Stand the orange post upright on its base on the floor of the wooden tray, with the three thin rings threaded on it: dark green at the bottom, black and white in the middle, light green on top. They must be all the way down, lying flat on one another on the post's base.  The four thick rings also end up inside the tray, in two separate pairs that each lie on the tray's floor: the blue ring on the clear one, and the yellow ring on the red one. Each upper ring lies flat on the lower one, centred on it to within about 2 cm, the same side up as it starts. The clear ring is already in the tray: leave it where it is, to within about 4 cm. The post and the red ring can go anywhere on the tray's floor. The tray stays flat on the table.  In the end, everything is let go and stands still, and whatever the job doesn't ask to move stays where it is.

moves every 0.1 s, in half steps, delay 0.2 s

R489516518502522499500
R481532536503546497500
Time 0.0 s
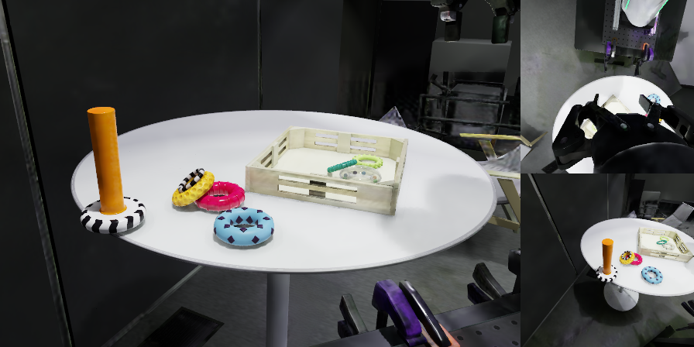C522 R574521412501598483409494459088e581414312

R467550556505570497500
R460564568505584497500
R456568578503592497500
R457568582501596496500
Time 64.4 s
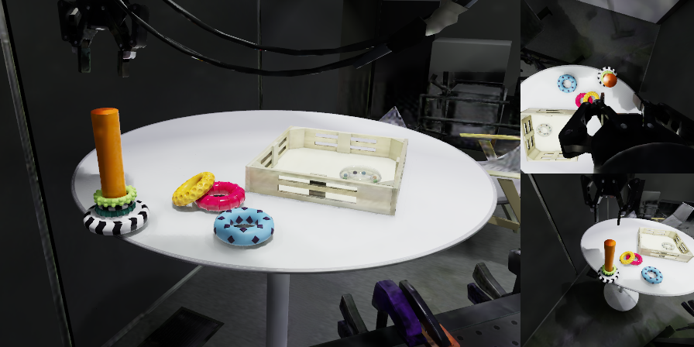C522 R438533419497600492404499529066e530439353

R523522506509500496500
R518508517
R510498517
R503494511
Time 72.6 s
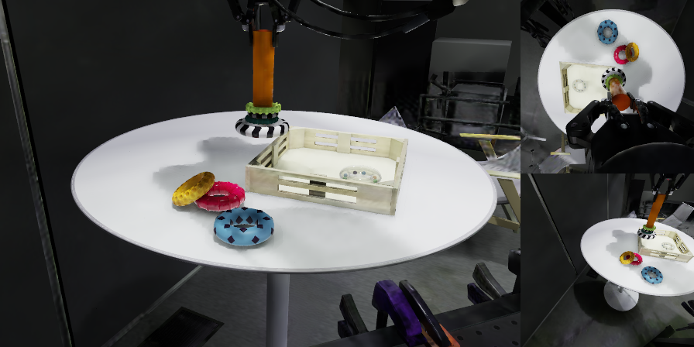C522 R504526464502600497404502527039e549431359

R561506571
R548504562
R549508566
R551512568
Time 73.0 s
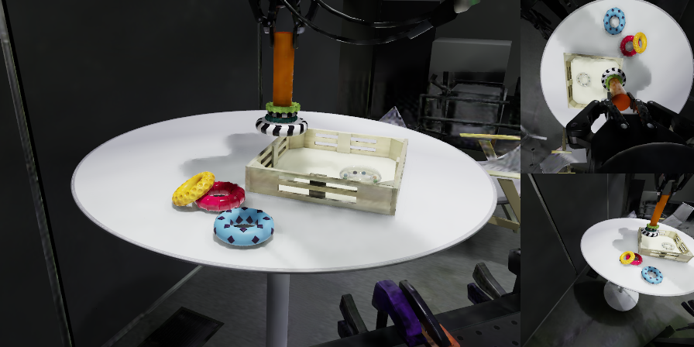C522 R512528471502600497404502527039e551433362

R555516576
R545512565
R546516569504502501490
R546520571
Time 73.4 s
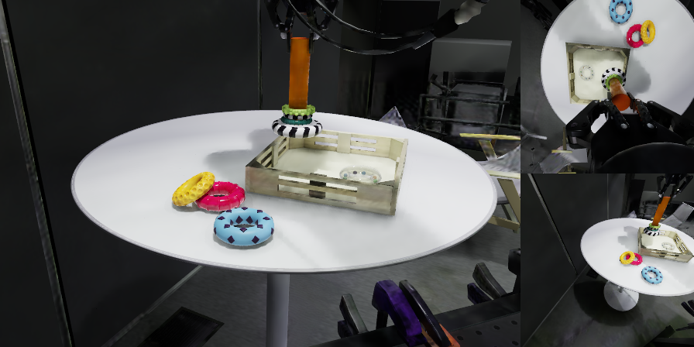C522 R521532479502600497404502527039e552437368

R546522571
R543532567
R536540561504502501490
R521528547
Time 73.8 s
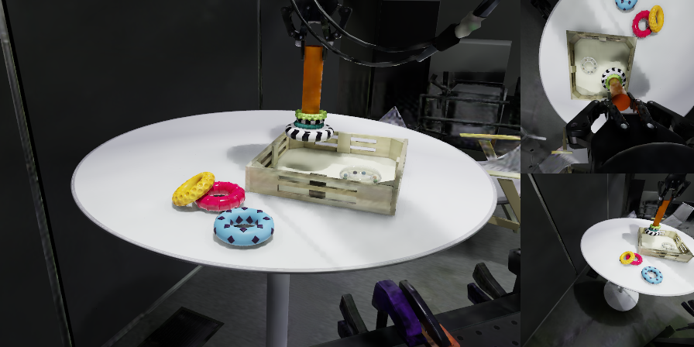C522 R529538487501600497404501528039e553442374

R509530537506500501490
R501528529508500500490
R496528526508500500490
R496522524508500500490
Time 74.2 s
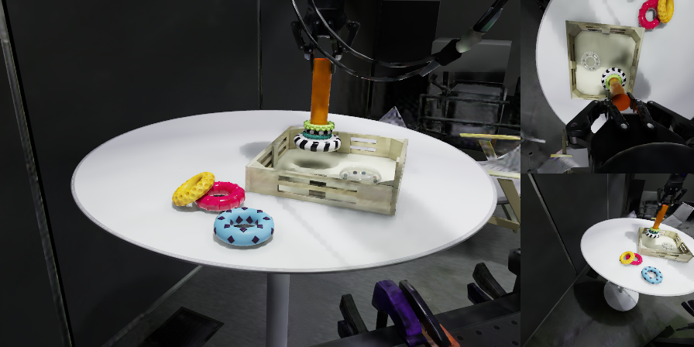C522 R531543489500600496404501528039e553446378

R497518522508500500490
R495514521508500500490
R495510521510500501490
R495508521510500501490
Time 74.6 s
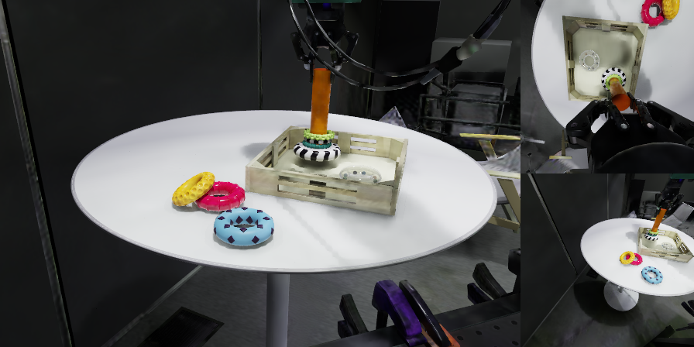C522 R531549489501600495404502528039e552448379

R495508519508500500490
R496508517508500500490
R496508517508500500490
R496504517508500500490
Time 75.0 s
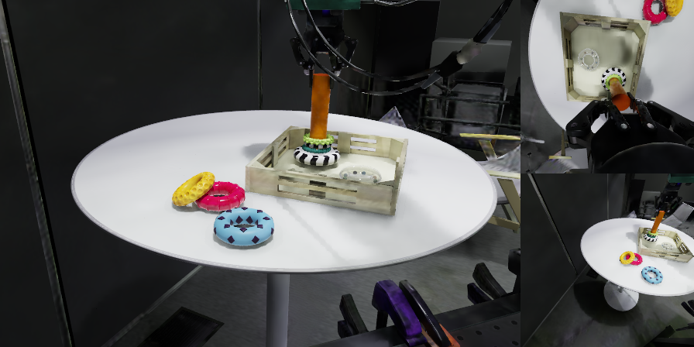C522 R531551490501600496404502528039e552449380

R496504517508502500490
R496504517508502500490
R496504517508502500490
R496504517508502500527
R496504517508502500527
R496504516508500502527
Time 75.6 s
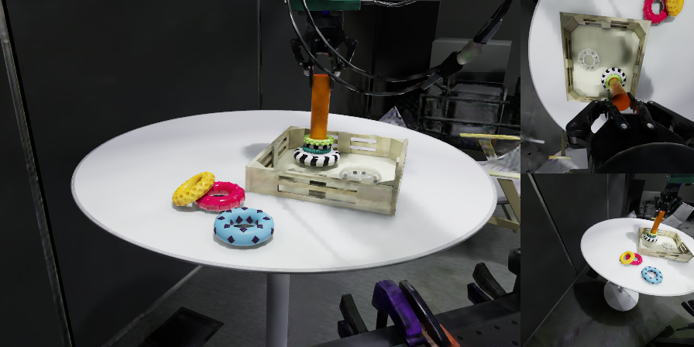C522 R531551491501600497404501528042e552449380

R496504507504500501520
R498498501502500500512
R499494498
R499494496
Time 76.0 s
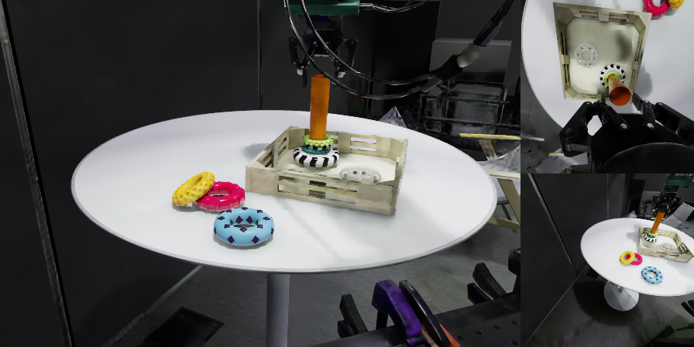C522 R531552493500600499404500528066e552450380

R499494496
R500494494
R501494494
R501494494
R501494494
R503496495
R503498495
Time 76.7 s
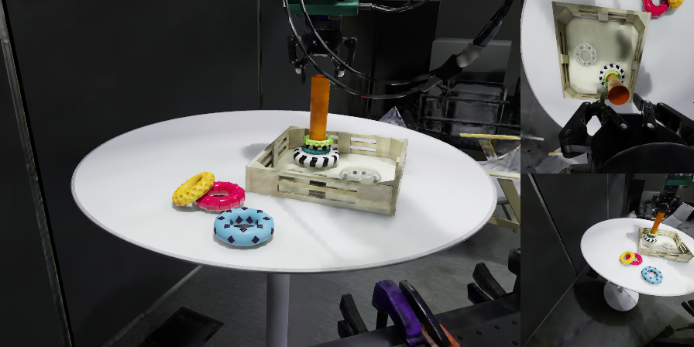C522 R531551493500600500404500528066e552450380

R503500495
R501502496
hold
hold
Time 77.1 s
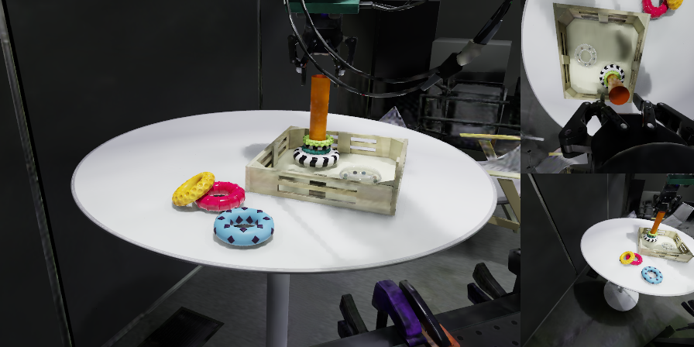C522 R531551492500600499404500528066e552449380

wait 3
R501480502
R501460502
R497442495500500498500
R495434486500500494500
R470440449498498483500
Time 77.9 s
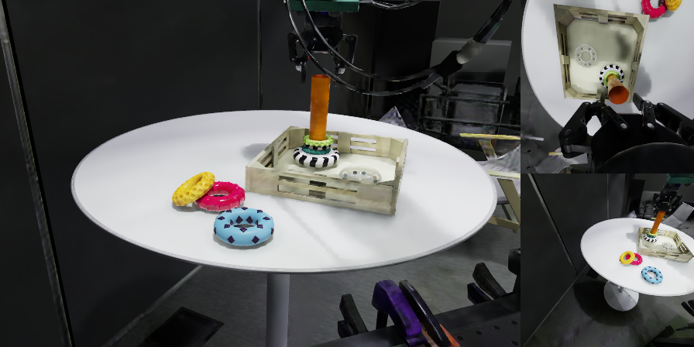C522 R530547492499600500404499528066e552447378

R450452413499498471500
R421480381499498465477
R403500362500496461477
R396528364499496465480
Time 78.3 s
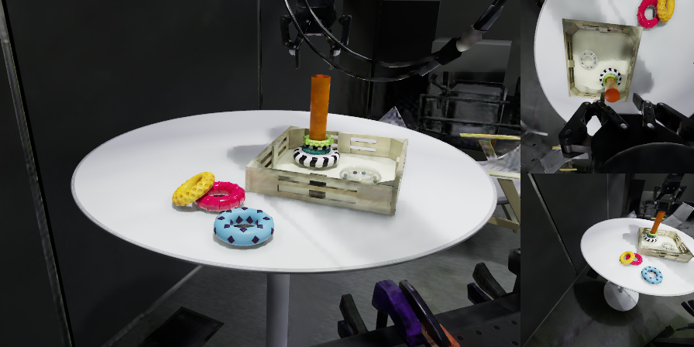C522 R523540484508600500404507526063e548443372

R399550376500496469489
R404564389499496473500
R407570402501496473500
R401574411500496475500
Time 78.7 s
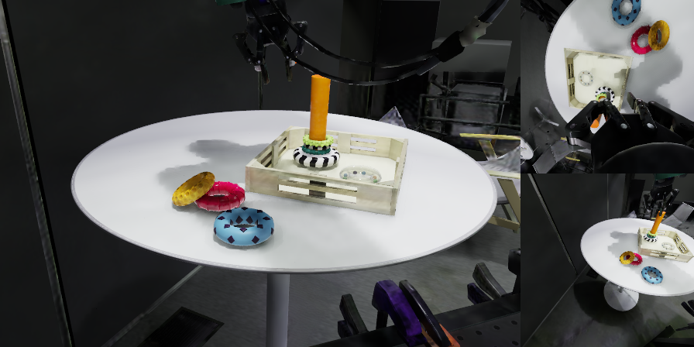C522 R502547461524597499405523522043e538440363

R393578415500496475500
R388582420500496475500
R387582426501494473500
R396580445502496476500
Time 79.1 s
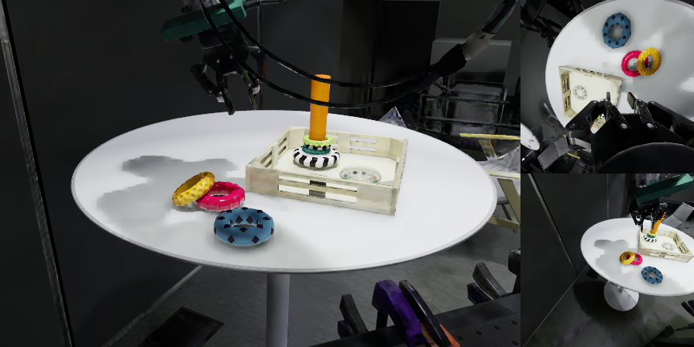C522 R488556446532595498407531519043e530443359

R409578461503496480500
R437570486502498484500
R462562505503500488500
R481542518502500492500
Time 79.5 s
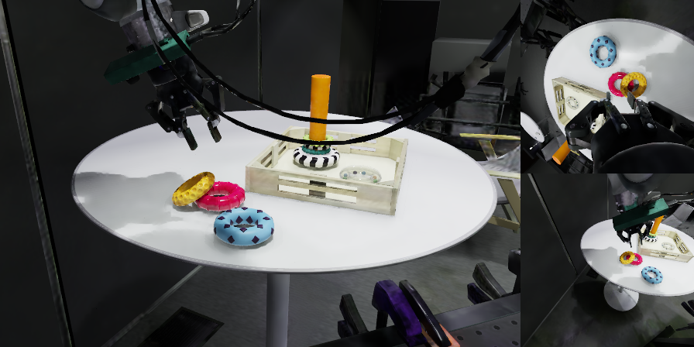C522 R474567434540592499410540516043e521451357

R490524524503502495500
R492510523
R493504521
R495502519
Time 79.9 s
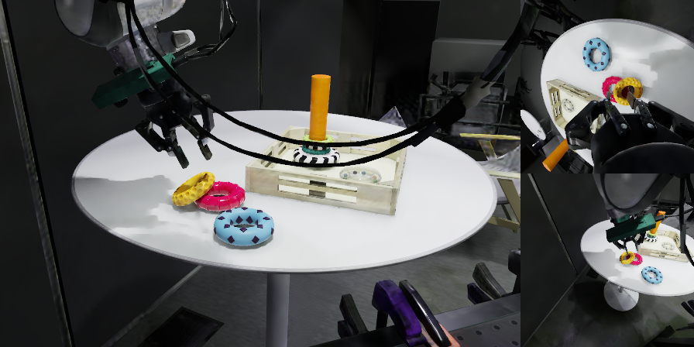C522 R472572434542591499410541516043e518455358

R496504517
R496506517
R493506513
R492504506
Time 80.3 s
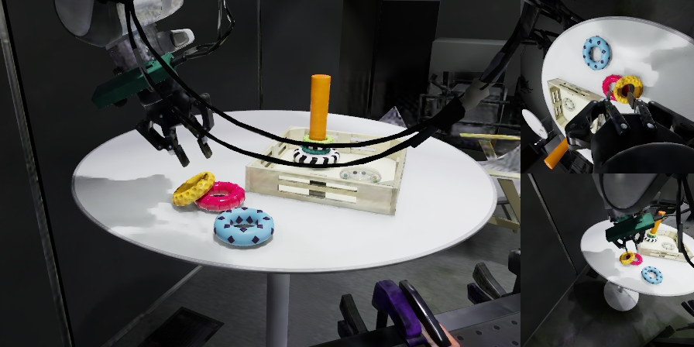C522 R472572436543590500411542517043e518457359

R493500502
R496498499
R499496498
R501496496
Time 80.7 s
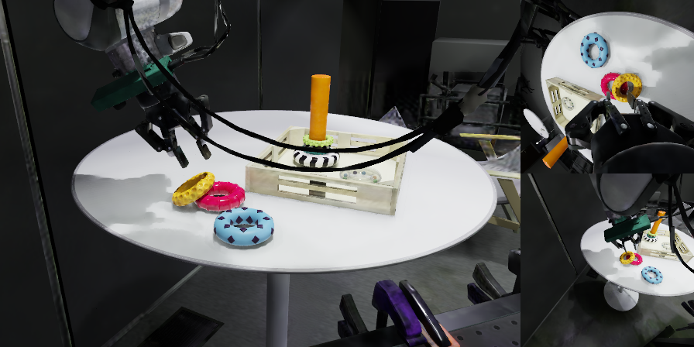C522 R471573437543590500411542518043e517458360

R503498497
R503498497
R503498497
R503498497
R503498497
R503498497
R503498497
R510512494497500497500
R515526491495500497500
R514526493495500497500
R514534495
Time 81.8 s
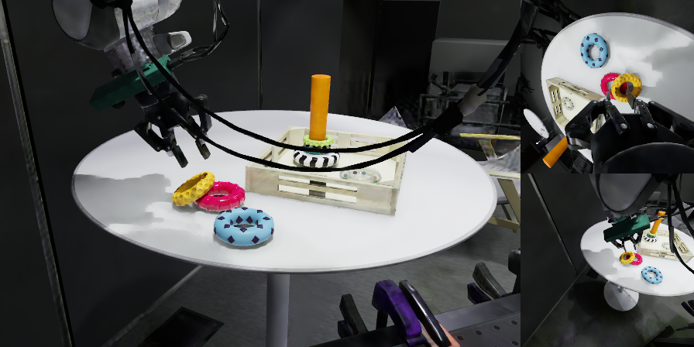C522 R472574436544590499412544517043e517459360

R513536499
R513536499
R508530502
R503528505
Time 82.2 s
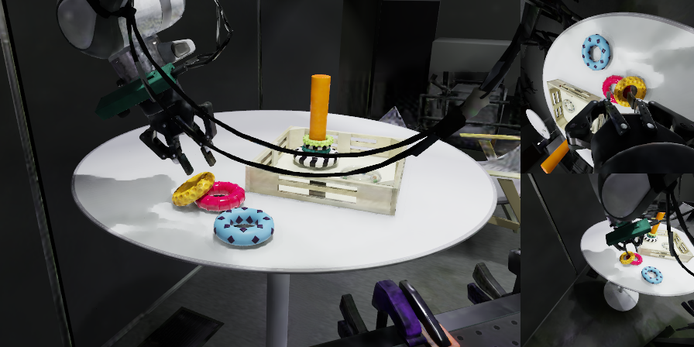C522 R475577435546589497413546517043e517460361

R500528506
R500530506
R500526506
R500526506
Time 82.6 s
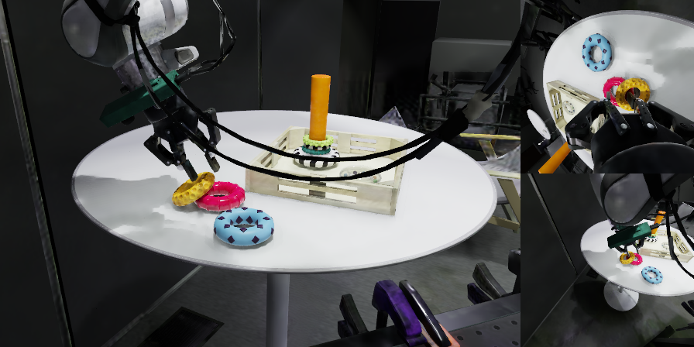C522 R476579435546589497413546517043e517460361

R502528507
R500524508
R498522508
R496518507
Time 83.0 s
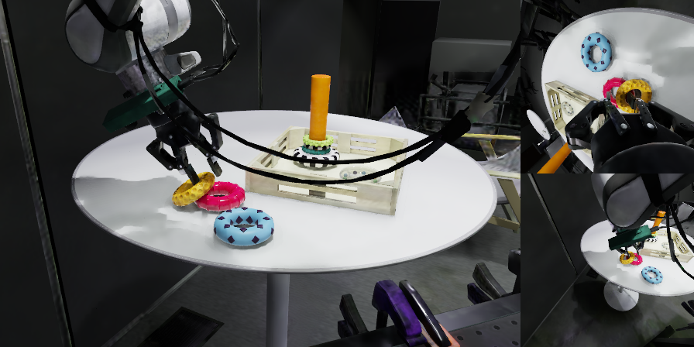C522 R477581435546589497413546517043e517461361

R496514507
R494514507
R497512505
R497508503
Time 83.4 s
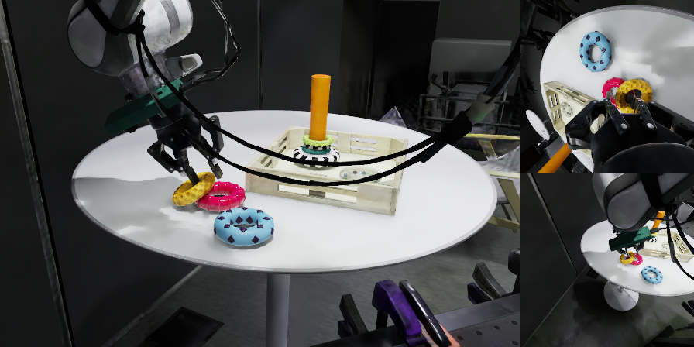C522 R477582435545589497412545517043e517461361

R500504502
hold
hold
hold
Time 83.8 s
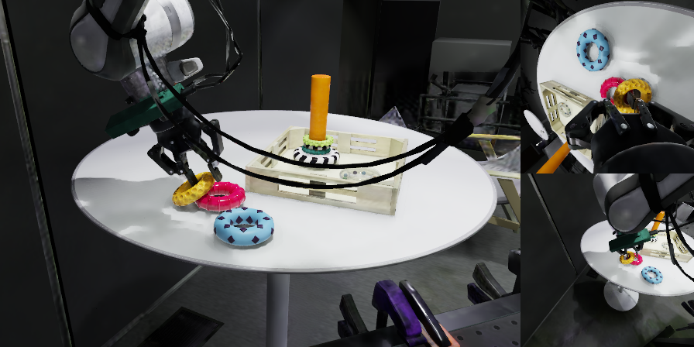C522 R477583436545589498412544517043e517462361

R500498500498498500460
R500498500498498500460
R500498500498500500460
R500498500498500500469
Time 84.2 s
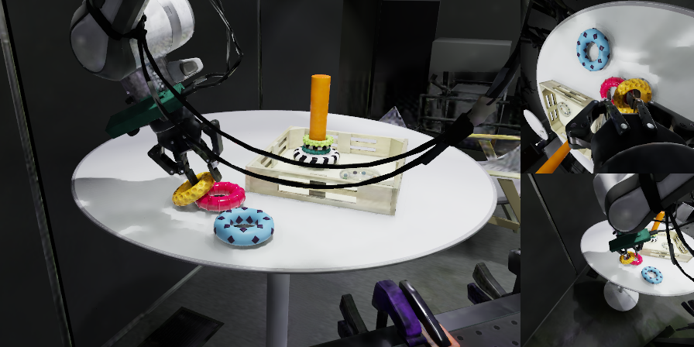C522 R477583436545589498412544516026e517462362

R498498500498500500478
R499498498498500500485
R499498498498500500485
R499498498498502500485
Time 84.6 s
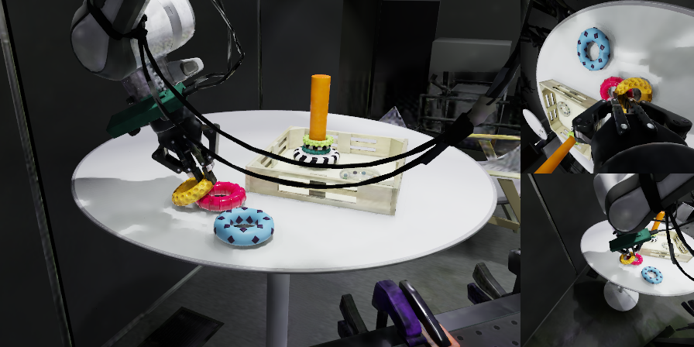C522 R477583436545589498412545516015e517462362

hold
hold
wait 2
R502490500501500504490
R506480501502500509490
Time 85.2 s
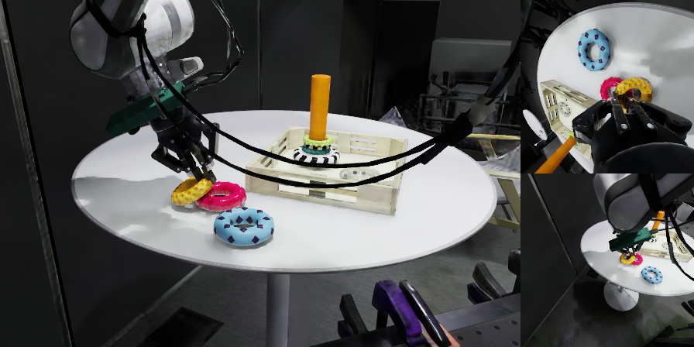C522 R477583436545589497412545516015e517461362

R518482501503500521490
R531484500503498536490
R549488494503498546490
R564490485501498552490
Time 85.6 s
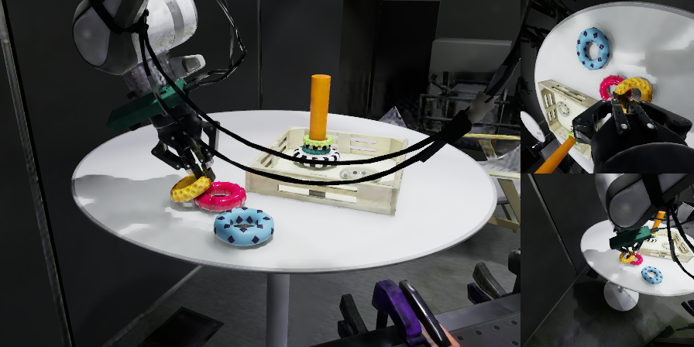C522 R476582438539592498409538516015e520458362

R566488475502498550490
R564486469502498548490
R552488466502498540490
R542492465502498532490
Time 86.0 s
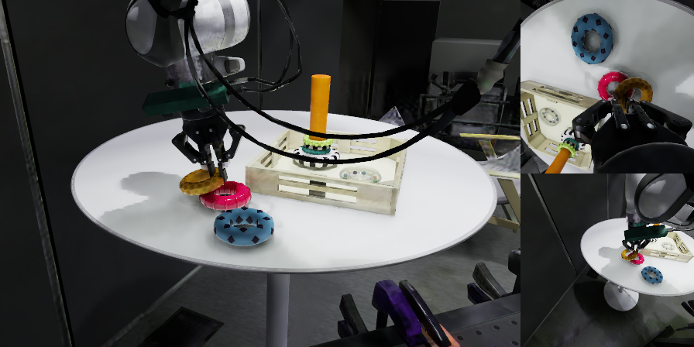C522 R483583440515599498403515516015e529449364

R531500469503498521490
R521506472505498514490
R512504476504498507490
R509500480505498505490
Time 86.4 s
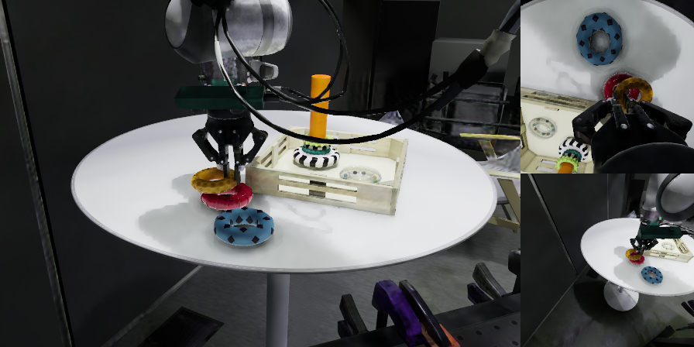C522 R487584439502600498401503516015e536443365

R509496482503498503529
R511494482503498503529
R510494484503500503529
R512494484503500503520
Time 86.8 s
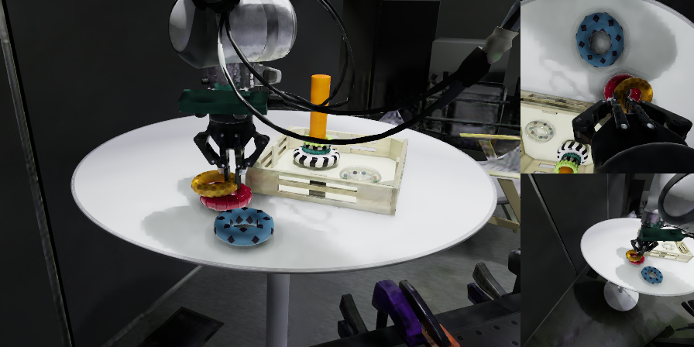C522 R487585438501600498401502516028e536443365

R512494484501500502511
R510494486
R506496491
R503498497
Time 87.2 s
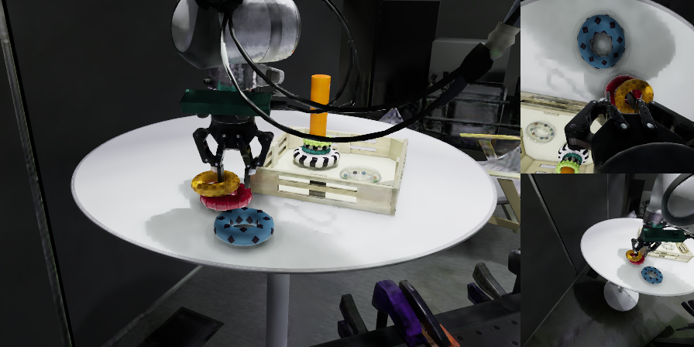C522 R488584436500600499401500516044e537442364

hold
R500504502
R499504504
R497504503
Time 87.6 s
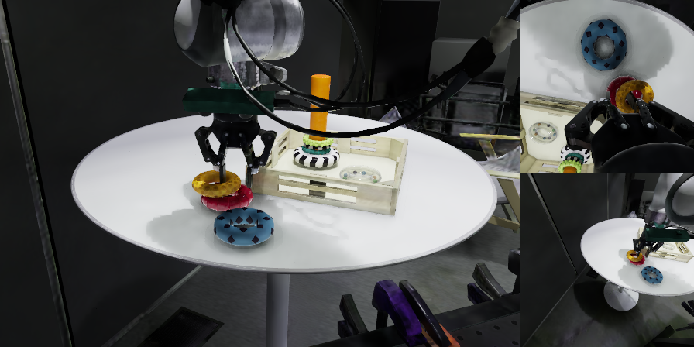C522 R489584435500600499401500516044e537441363

R497504503
R499516504
R499526504
R499530504
R499534504
R499534504
R499532506
R499528506
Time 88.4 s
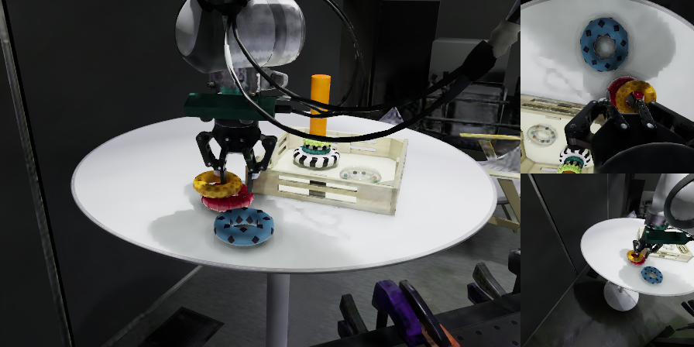C522 R489587435500600499401500516044e537442364

R497530505
R497536505
R497536505
R497534505
R497534505
R497534505
R497534505
R497534505
R497534505500500498460
R497534505500500498460
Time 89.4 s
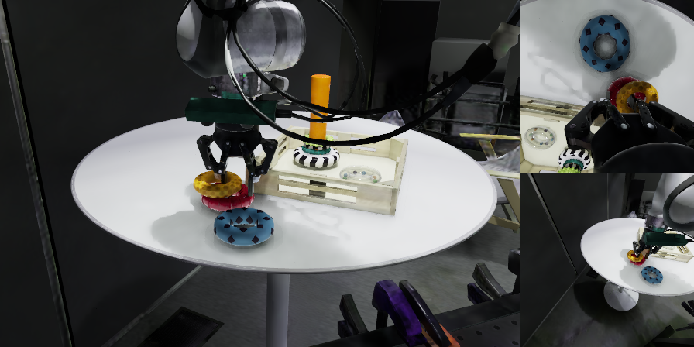C522 R489587435500600499401500516044e537442364

R497536505500500498460
R497538503500498498468
R496540501499498498477
R496540499499498498485
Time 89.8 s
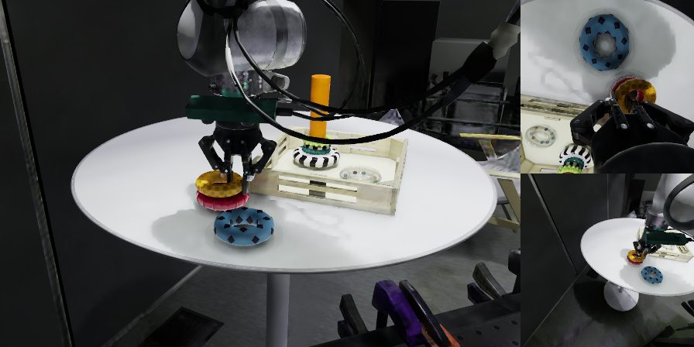C522 R489587436499600500401499516016e537442364

R496540499499500498485
R496540499499500498485
R496540499
R496540499
R496540499
R496540499
R496540499
R496540499
R496540499
R496540499
R496540499
R496540499
R496540499
R496540499
R496540499
R496540499
R496540499
R496540499
R496540499
R500500500500500500490
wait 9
R501498502
R500494506500500498490
R500494506
R500494506
R500494506500500498530
R500494506500500498530
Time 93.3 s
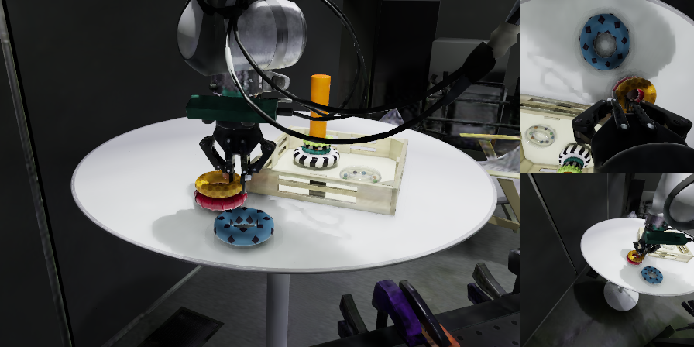C522 R489586436499600500401499516015e537442364

R501494504500500498529
R501494504500500498521
R503496503500500498512
R504498501
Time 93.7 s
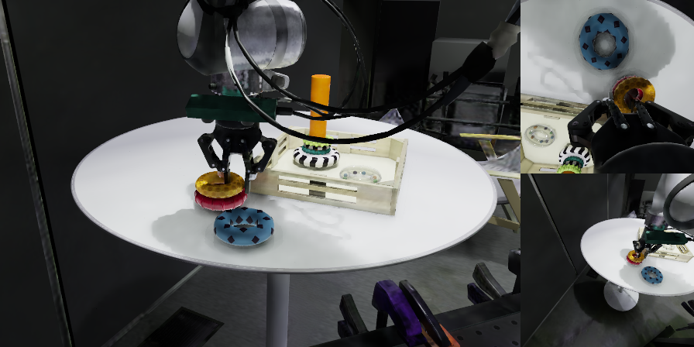C522 R489586437499600500401499516044e537442364

hold
hold
hold
hold
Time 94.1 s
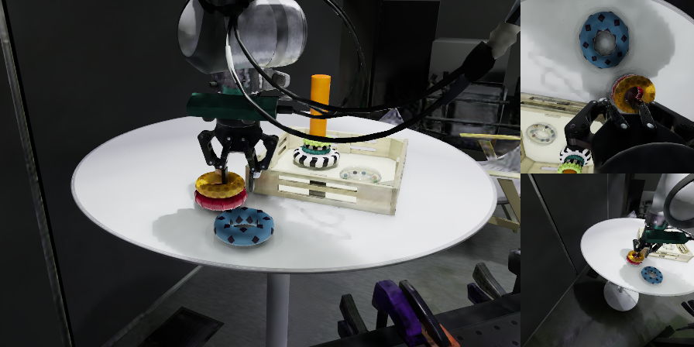C522 R490586437499600500401499516045e537442364

hold
hold
hold
hold
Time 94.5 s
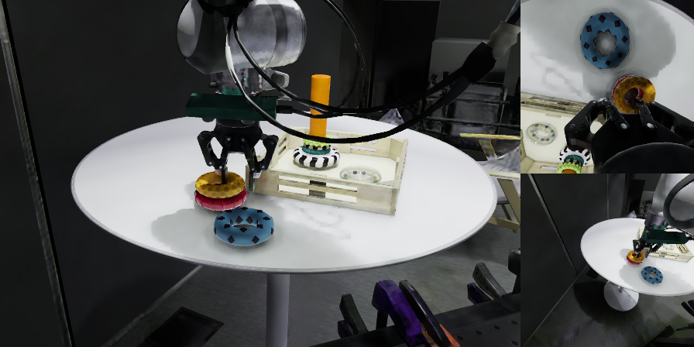C522 R490586436500600500401500515045e537442364

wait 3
R499508498
R497514495
R497520495
R497526495
R499530498
R498534500
R498534501
R495536503
R492530506
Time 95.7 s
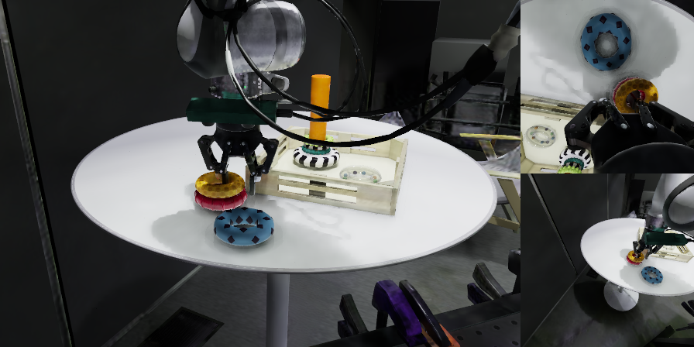C522 R490588435501600499401501515045e536443365

R492524508
R489520510
R489518510
R489518510
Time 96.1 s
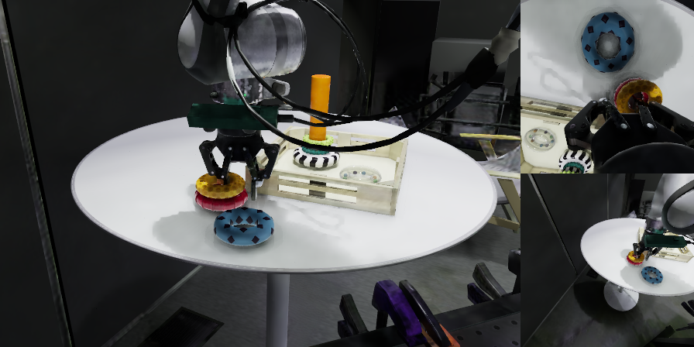C522 R491590435501600499401502515045e536444365

R489518510
R490516508
R493512504
R494506500
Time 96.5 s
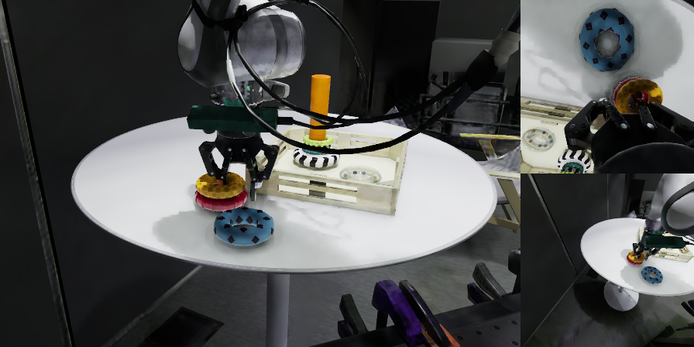C522 R490591436501600500401501515045e535445366

R496500499
R496496499
R498496500
R500496498
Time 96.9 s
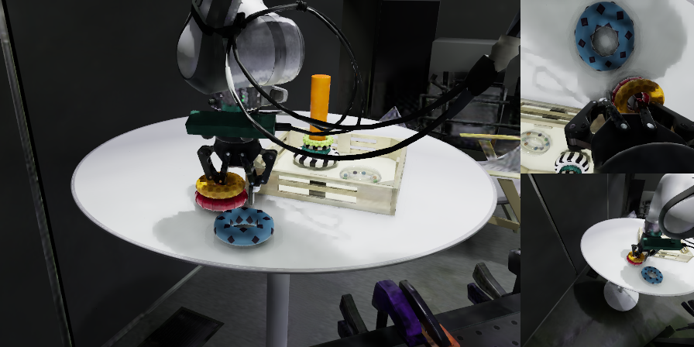C522 R489592436500600501401500515045e535446366

R503498497
R503498497
R503498497
R503498497
R503498497
R503498497
R503498497498500500460
R503498497498500500460
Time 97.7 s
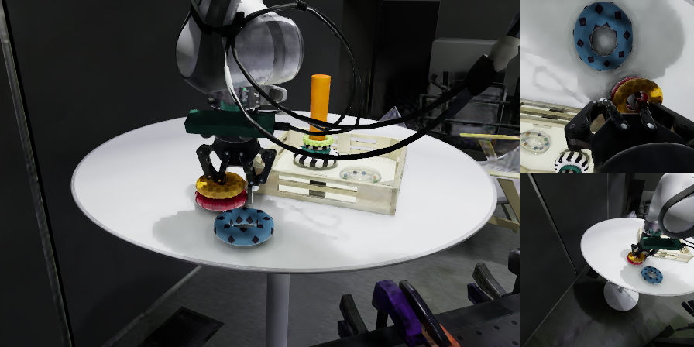C522 R489592437500600501401500516045e535446366

R503498497498500500460
R503498497498500500467
R501498496498500500471
R501498496498498500471
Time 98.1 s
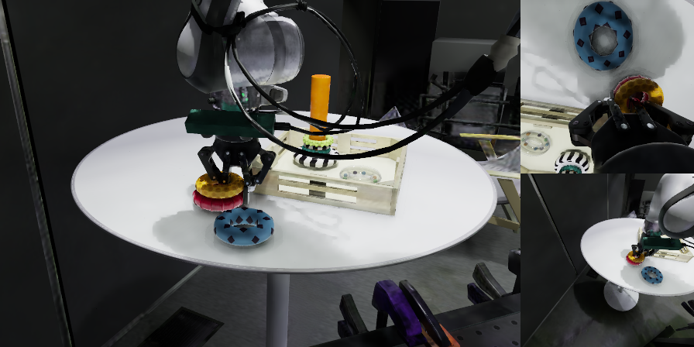C522 R489592437500600501401500516029e535445366

R501498496498498500471
hold
hold
hold
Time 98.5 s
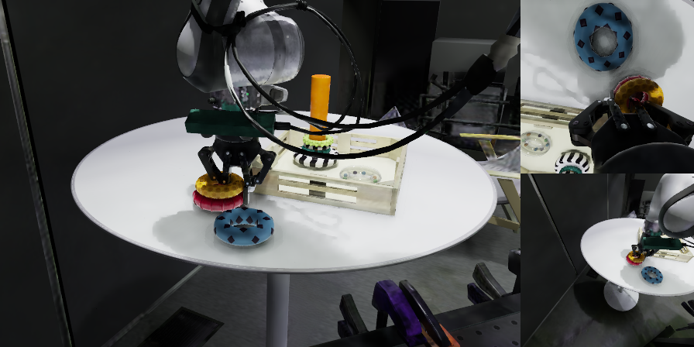C522 R489592436500600500401500516029e535445366

hold
hold
hold
hold
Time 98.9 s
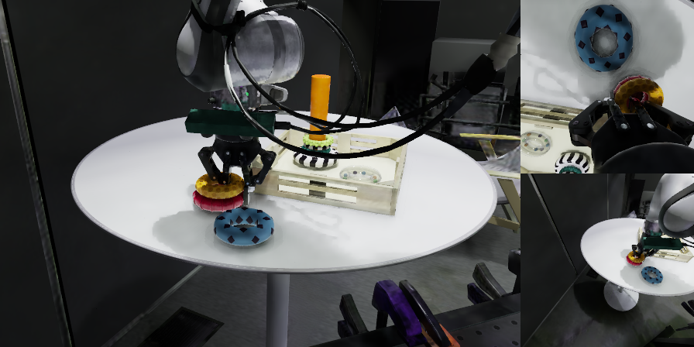C522 R489592436500600500401500516029e535445366

hold
R500484500
R500472500
R503458495502502500490
R504450491502504500490
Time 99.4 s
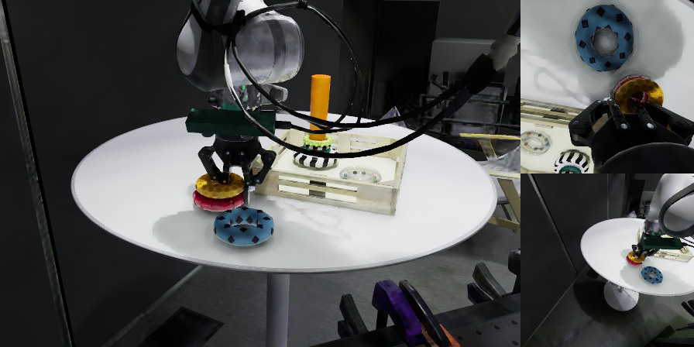C522 R489590436500600499401500515029e536444366

R520426470506512501490
R531404450508522502490
R561392464507536504490
R582384484505546503490
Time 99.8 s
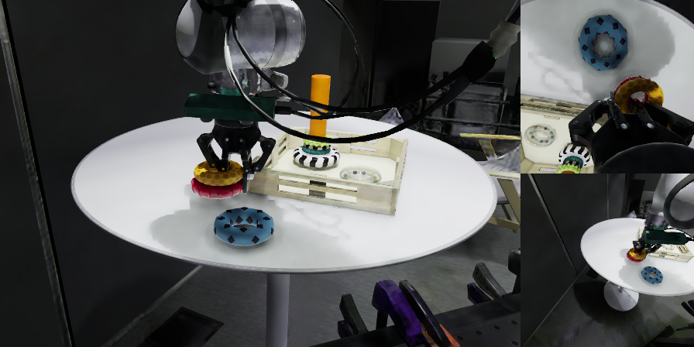C522 R490581434498600501402498520029e540438361

R594410513503548503490
R594438536501546502490
R587466549500542502490
R562486540498532500490
